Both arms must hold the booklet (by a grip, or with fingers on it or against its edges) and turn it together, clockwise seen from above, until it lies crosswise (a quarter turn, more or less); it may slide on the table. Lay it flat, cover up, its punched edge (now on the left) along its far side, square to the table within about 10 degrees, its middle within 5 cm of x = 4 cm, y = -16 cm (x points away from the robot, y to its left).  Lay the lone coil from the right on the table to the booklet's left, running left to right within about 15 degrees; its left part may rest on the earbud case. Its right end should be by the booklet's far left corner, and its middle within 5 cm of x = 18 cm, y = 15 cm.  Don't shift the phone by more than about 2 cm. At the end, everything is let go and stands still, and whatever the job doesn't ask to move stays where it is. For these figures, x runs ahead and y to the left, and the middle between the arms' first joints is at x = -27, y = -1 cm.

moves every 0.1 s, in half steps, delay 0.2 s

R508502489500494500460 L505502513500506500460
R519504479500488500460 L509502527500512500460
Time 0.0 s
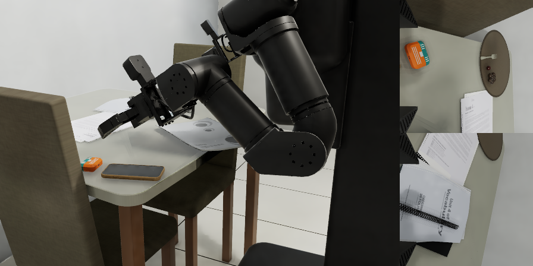C518 R479576649418555516518499598108e588574591 L443584506432558544555502583108e549570431

R537508466499484498460 L514504549500518500460
R548512453501480497460 L518504567502520499460e451498478
R548514453501482497460 L521504568502520499460e449498479
R551518454501482497460 L515506562501520502460
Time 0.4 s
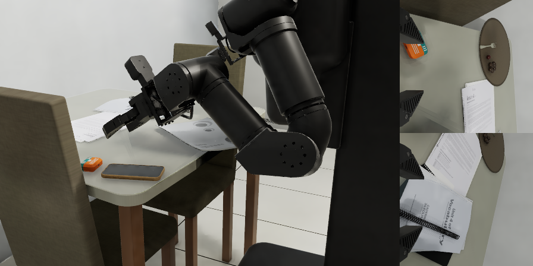C518 R484577642417555507508499600067e594573590 L446585514436558550563502578067e545570429

R551516450499480498460e579476483 L519506569501520502460
R550518452499482498465e576474486 L519508564500520500466
R551518459501484497478 L520508566500520500479
R552520451501480497492 L519510569500520500493
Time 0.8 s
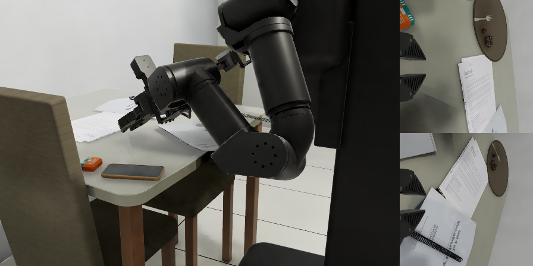C518 R493579631416555495493499600015e608570585 L450586527444558559573501568015e535570427

R548518453501482497500 L520508566500520500500
R550522452498482496500 L519508564500520500500e443502511
R550522448499480498500e566456485 L520510566500520500500e442500514
R549522455499482498500e567452491 L516510563500520500500
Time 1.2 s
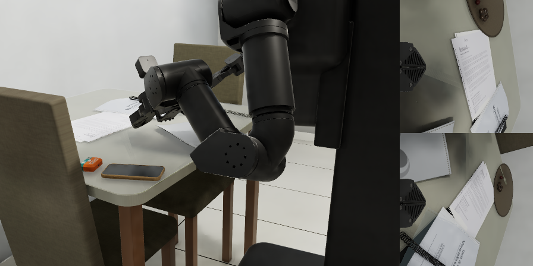C518 R501581623418556485481498598000e619566581 L454588539452558566581501559000e526571430

R552528456500482496500 L519512564500520500500
R552528451500480496500 L518512567501520502500
R548528453498482496500 L519512564500520500500
R547530456498482496500e547450499 L518516563500520500500
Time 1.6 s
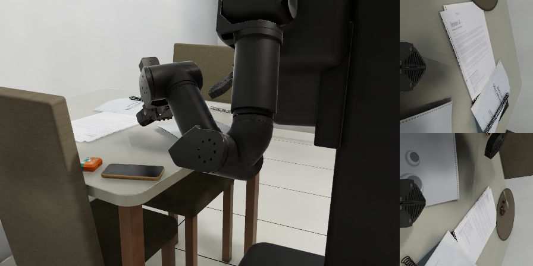C518 R511585611422556472465498594000e631556577 L459591554463558573589500545000e515572434

R548532453501482497500e547446505 L517516565501520502500
R548534453500482496500 L518518563500518500500
R543534456498482496500 L515518557500518500500
R537532461499484498500 L515516553500516500500
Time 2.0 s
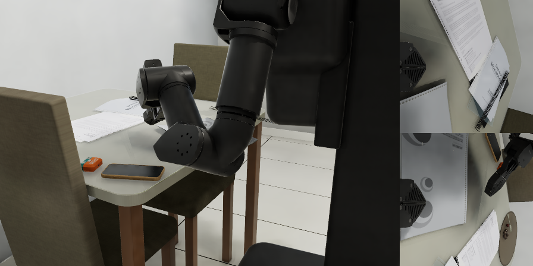C518 R520590602427556462452498588000e639548576 L463594566474558577595500532000e506572440

R531528469499486498500e521468514 L513516543500514500500
R525524474498488496500e518470522 L510510538502512499500
R522520478498490496500 L505508527501508502500
R516516483499492498500 L505506522501508502500
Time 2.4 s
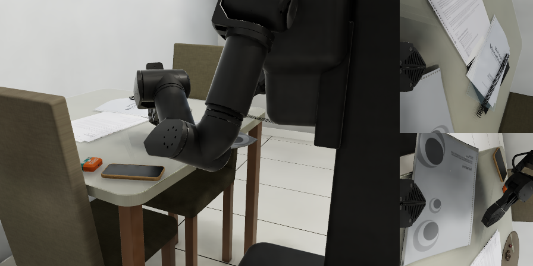C518 R525595595431556454444499583000e643543576 L466597575482558580598500522000e500571445

R513514487499490498500 L507508519500510500500
R512512487500490500500e502492521 L504506516500510500500
R508510489500490500500e502492521 L501504515500508500500
R511512490499492498500 L500506513500508500500
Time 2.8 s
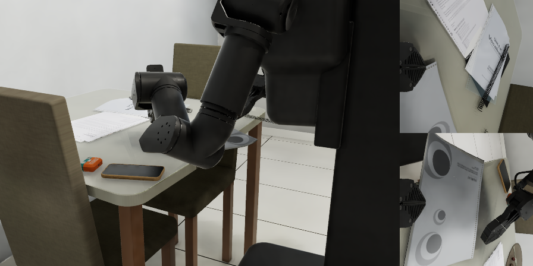C518 R529598592435557450438500579000e644541578 L467599580488558581599500515000e497571448

R508510489499492498500 L503506514501508502500
R507508492500492500500 L501504511501506502500
R503504496 L500502504
hold
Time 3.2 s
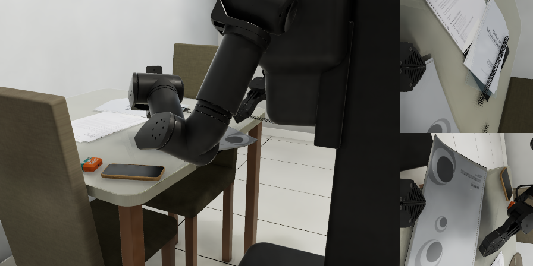C518 R531600590439557445433500575000e644540581 L468601583493557582600500509000e495570450

hold
hold
R496504496 L494504496
R489510492 L490510494
R487514493 L489516492
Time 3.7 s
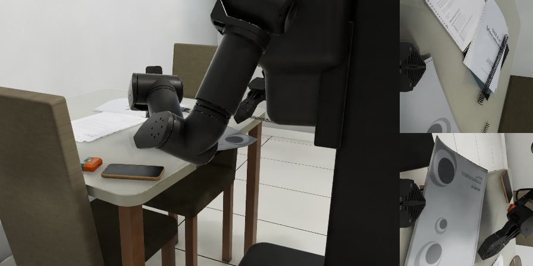C518 R531601590439557445432500574000e644540582 L468601583493557582600500508000e494570450

R491516496 L493518495
R492516497 L497520495
R492514497 L499520494
R495508498 L499514494
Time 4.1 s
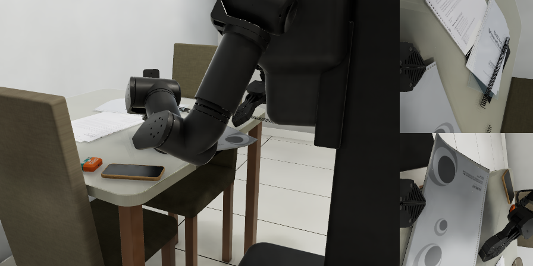C518 R529604588440557444432500573000e643542582 L466603582493557582600501508000e494569449

R497510499 L501514497
R498514501 L502516499
R498512501 L504518498
R501512502 L504512498
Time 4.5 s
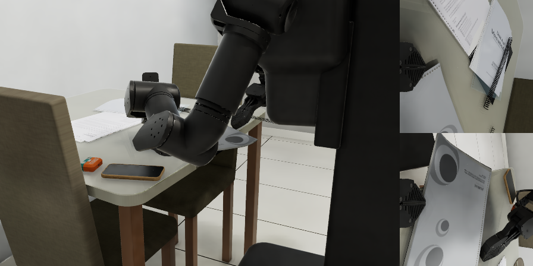C518 R528606587440557444432500573000e642543583 L465605582493557582600501508000e494569448

R504510503 L505512497
R504510504 L505512497
R504510504 L504512496
R504510504 L504512496
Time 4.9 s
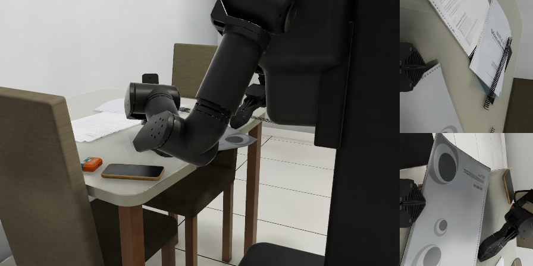C518 R528606587439556444432499573000e641544583 L465606582493556582600501508000e494569448

R504512504 L504512496
R504512504 L504510496
R506510504 L504510498
R506510504 L504510498
R506510504 L503510496
R506510504 L503510496
R506510504 L503510496
R506510504 L503510496
R507504496 L502502499
R509496491 L502496504
R510496475500498496500 L504498516497504499500
R508498462 L503498528499506498500
R499500458500498500500 L496498536500506500500
R492500462498496501500 L489498539500506500500
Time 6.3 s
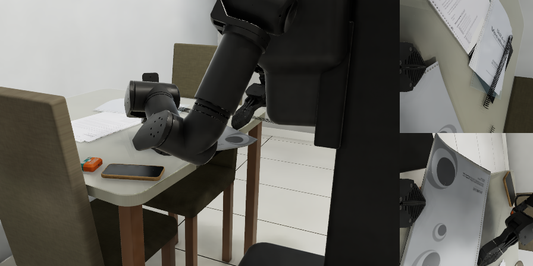C518 R529605584441558444431500573000e643542582 L466606584495557582600500506000e493569451

R488500463 L489498541500506500500
R486500464500496500500 L491498540501506502500
R487498462 L502498539501506502500
R488498463500496500500 L508498538500506500500
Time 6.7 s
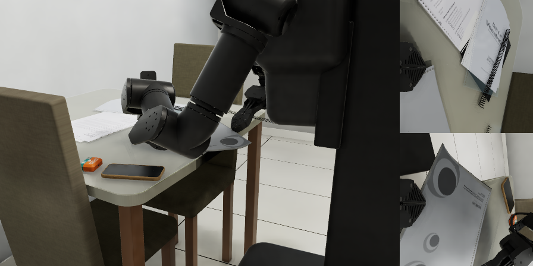C518 R528606576442558442429500571000e643542580 L465606592499557582600499502000e490569459

R491498464 L518498540500506500500
R492498466498496501500 L523498540500506500500
R493500468 L531498543500508500500
R491500473500496500500 L533498544500508500500
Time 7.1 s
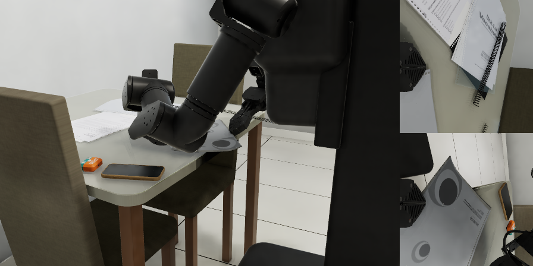C518 R526605569444558441427500569000e643543580 L467606600502557582600500498000e489568466

R491500478 L539498545500506500500
R491498482501496502500 L540498547500506500500
R490498489 L543498550500508500500
R488498495500496500500 L540498549500508500500e492486542
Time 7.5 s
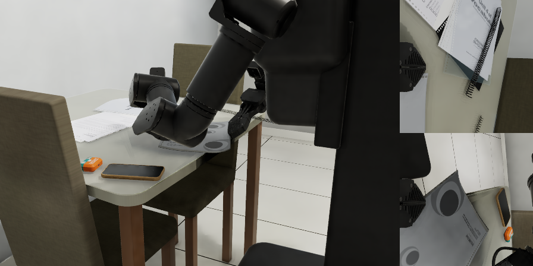C518 R525606564445558439426500567000e642544580 L472606607504557582600500495000e489568473

R490498498 L527498531e488486524
R490498503 L522498527
R489498505 L523498529500504500500
R489498505500498500500 L526498529
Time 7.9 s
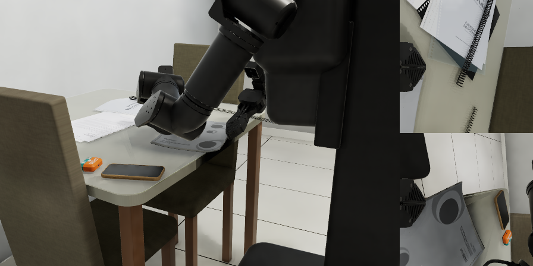C518 R523606563447558438424500565000e641545581 L479606616508557582600500490000e489566480

R492500506 L516498523
R494502505 L514498520e485486514
R496502504 L512498514e481484512
R496502506 L506498512499504503500
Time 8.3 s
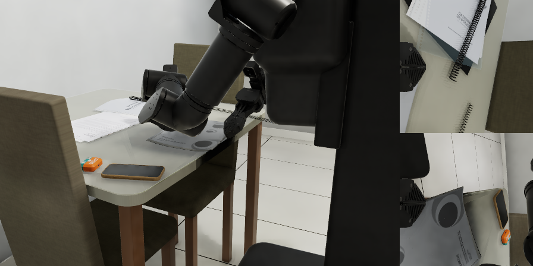C518 R521605563448557437423500564000e639547583 L483606622509557581599499489000e489565485

R495502507 L506498512
R495502507 L509498513
R495502507500500500500 L509496513
R496504506 L507498510e486488507
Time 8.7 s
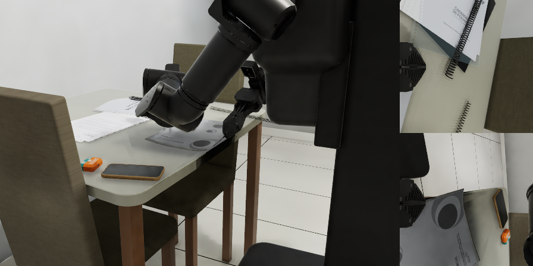C518 R520605564448557437423500564000e638548583 L485606624510558581599500488000e487563487

R496504506 L504498504e486488503
R498504505
R500502504
R500502504 L497498499
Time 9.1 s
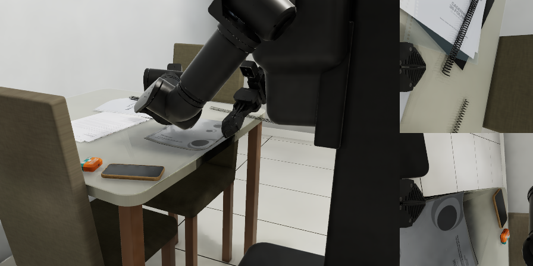C518 R520605564448557436423500563000e638548584 L486606626510558581599500488000e486562489

R500504504 L497496499
R500502504
R500502504
R500502504
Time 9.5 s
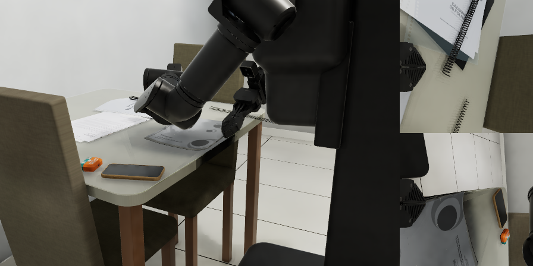C518 R520605564448557436423500563000e638548584 L486606626510558581599500488000e486562489

R500502504
R500502504
hold
hold
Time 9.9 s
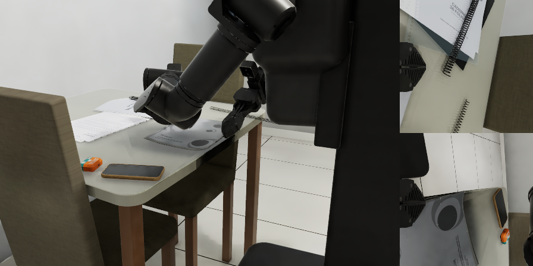C518 R520605564448557436423500564000e638548584 L486606626510558581599500488000e486562489

hold
hold
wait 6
R507486496 L494486505
R514472493 L488472506
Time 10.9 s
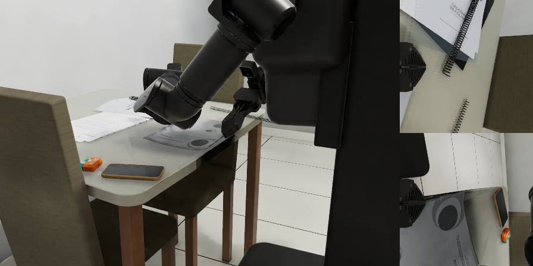C518 R520605565448557437423500564000e638548584 L486606626510558581599500488000e486562489

R515458512499504498540 L485456483
R514454538498510496540 L487448457504498500500
R511462553500516496539 L485462438505494502500
R509472554499520494520 L493476434506494499500e486508424
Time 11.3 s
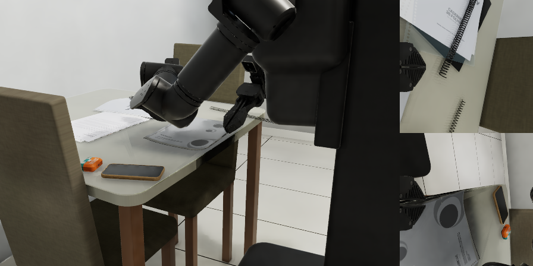C518 R522602567447559439425501566007e640546583 L485601624511558581599499487000e484560488

R510476551499520494508 L496484430504494500500e490506422
R506482526498510496500 L495490460
R505486524498510496500 L503490461504498500500
R505486536497516495500 L497490441504496500500
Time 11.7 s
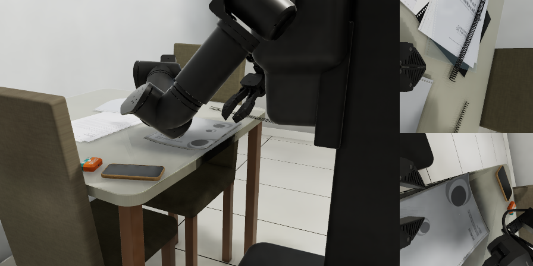C518 R524597581441562448437504577045e643543579 L481595610506556583600501492000e481562471

R506484546499520494500 L493492428504494500500
R502486526499510498500 L499492458
R500486522499510498500e504492504 L499494458504496498500
R503488532500516496500e504492504 L498490443504494500500
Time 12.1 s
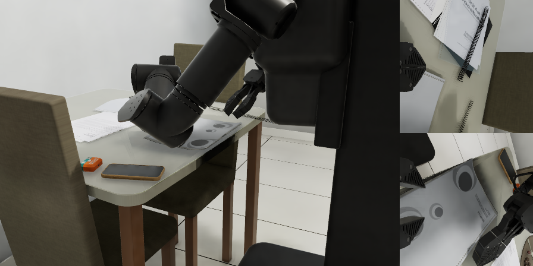C518 R526596590439566456447507584045e643543577 L480594599504554584600501495000e482563459

R507490541501518493500 L493494429504492500500
R501490520498510496500 L501494457
R498488519499510498500 L498498456502496499500
R501490529498516496500 L498494443504496500500
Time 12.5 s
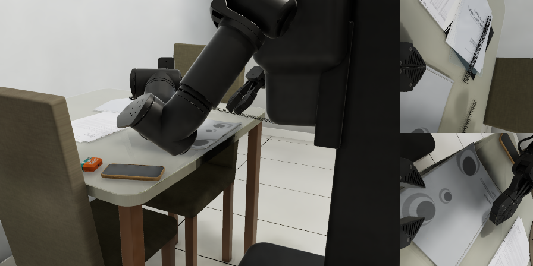C518 R528595599437569464458509590045e644542578 L479593587500552585600501499000e484562447

R501490538500520496500e498502505 L493498429504494500500
R496490518499510498500e501496511 L498498456e523494453
R500492513499508498500 L498498456503496501500e524492454
R502494521500516496500 L497496441504494500500
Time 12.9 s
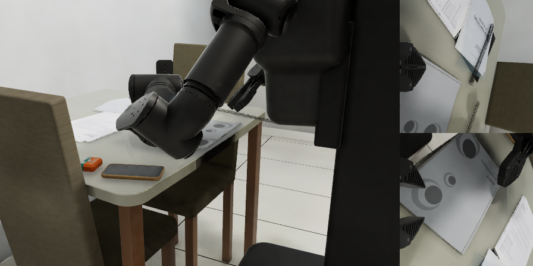C518 R529595606436572473471510595045e643543578 L478592576498550586600501502000e487559434

R499492530500520496500 L493502428504494500500
R495488512497510499500 L498500456
R495490512499510498500e495506512 L500502455502496499500
R498494519500516496500e491508513 L497496441504494498500
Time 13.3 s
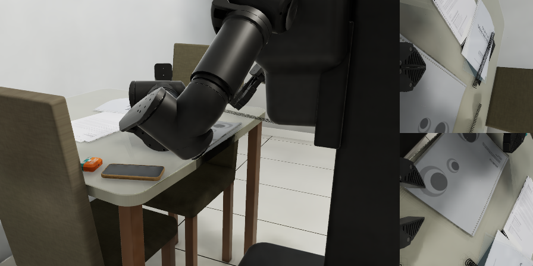C518 R530595613437575481483511598045e642545578 L477592565494548588600501506000e491553423

R498492523500516496500 L493504428502492499500
R494490510499508498500 L498502456
R493492508499510498500 L500504455502496499500
R496494513498516496500 L495500442504496500500
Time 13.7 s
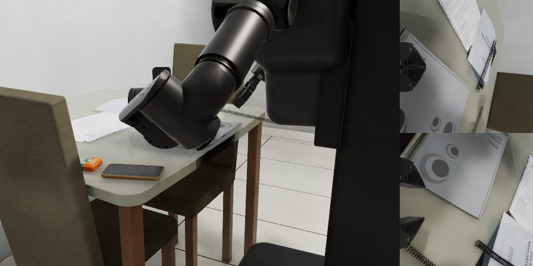C518 R532595619439578489496511599045e639547580 L476592553491547588600501510000e494544412

R495492516498516496500 L493508429503494501500
R492492506500508500500 L494510454
R493492508501514497500 L496510462502496499500
R498498514499522494500e465530515 L494504462504494500500
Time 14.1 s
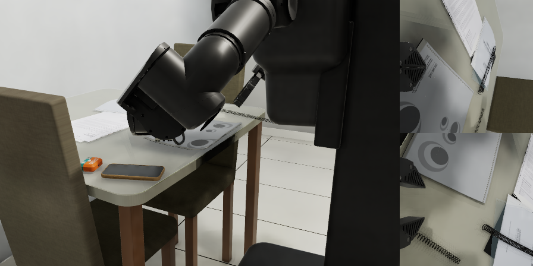C518 R533595624442581496509511599045e635552582 L475592542488544589599501513000e495534405

R488492508499514498500e468526516 L495510464502494499500
R494492514501518497500 L500508482
R495496512502522495500 L502504495
R503496514498520492500e511464571
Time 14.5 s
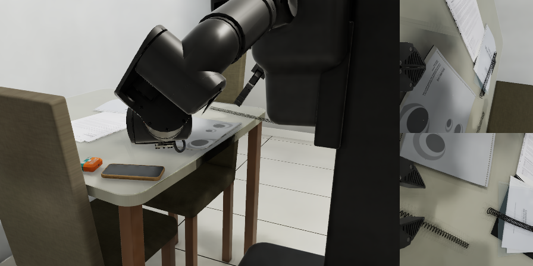C518 R535596628446584504522510597045e630556584 L474593536485542589599500516000e495528402

R505490515499524489500e503472568
R508488516499530489500e505470558
R507488514498530492500e517458552
R513496507498536487500e528442551
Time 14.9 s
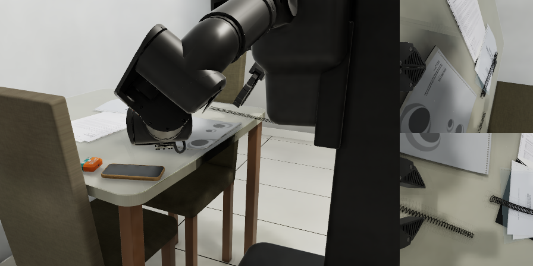C518 R535597630451586512535507594045e631552592 L474593535485543589599500516000e495527402

R516508496496538484500e523444546
R512514483495532485500
R504512478494530488500
R496506479495516494500
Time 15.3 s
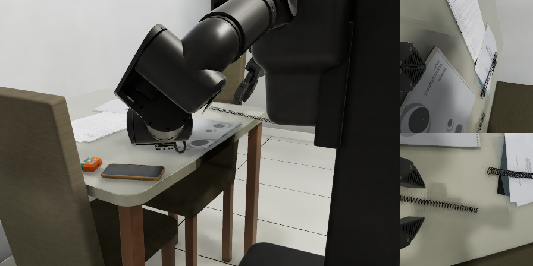C518 R538596635463589526559501581045e634544601 L474593535485543589599500516000e495527402

R491504478
R491500487
R491500487
R492498488
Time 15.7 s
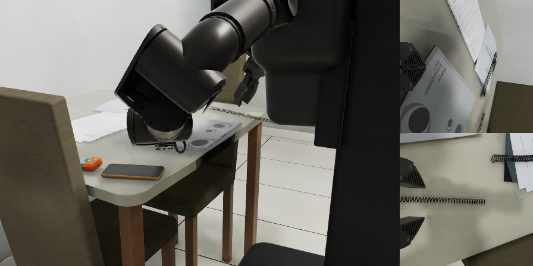C518 R539597633471591528567498574045e634542605 L474593535485543589599500516000e495527402

R492498488
R494500492
R495500494
R498500496
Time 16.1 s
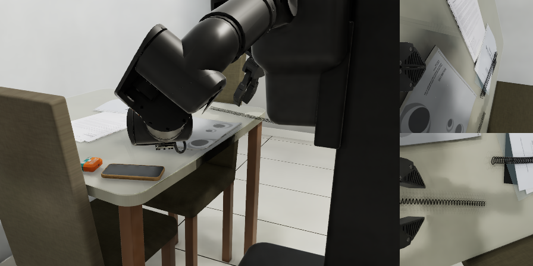C518 R538597633470591528567499575045e634542605 L474593535485543589599500516000e495527402

hold
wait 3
R499516503500500500493
R498528505500502500493
R499530503500502500494
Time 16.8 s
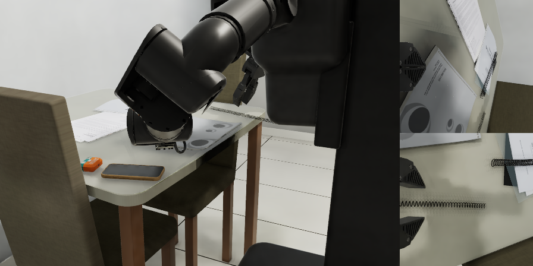C518 R538598632470591527566500575045e634543604 L474593535485543589599500516000e495527402

R498524501
R498518501
R498516501
R500516500498502501500
